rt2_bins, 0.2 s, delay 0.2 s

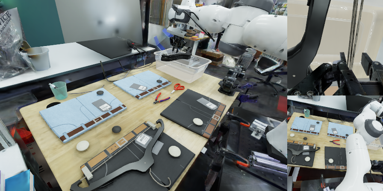R 685 -464 180, 10 -13 -99, 99 -12 12, 32. Camera 308 608 481, 42 -71 -56, -83 -55 7

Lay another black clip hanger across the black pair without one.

0 127 128 128 128 128 128 163
